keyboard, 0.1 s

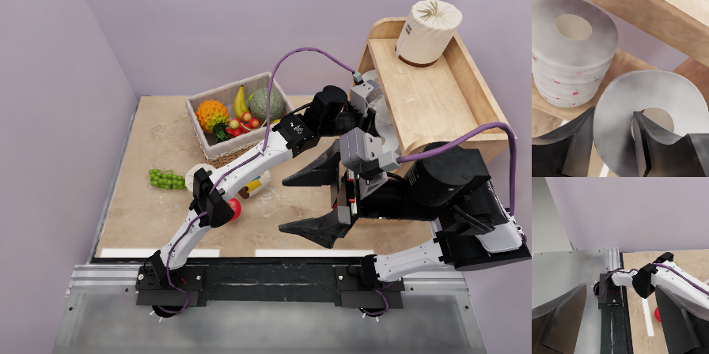R 31 401 176, -100 2 7, 7 0 100, 70. L 282 616 469, 94 23 25, 32 -35 -88, 34. Camera 945, 0 88 48, 100 0 0

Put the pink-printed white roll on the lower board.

R> x1 L> x34
